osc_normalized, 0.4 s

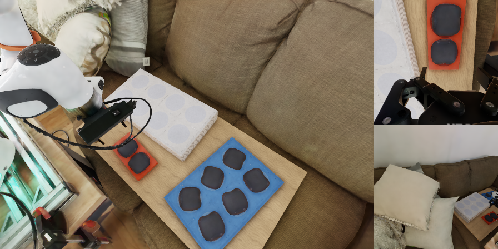R 275 -78 321, 0 0 -100, -100 5 0, 87. Camera 278 -518 880, 30 42 -86, 70 -71 -11

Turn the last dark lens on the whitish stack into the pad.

[0.000, 0.000, 0.000, 0.001, 0.004, -0.005, -1.00]
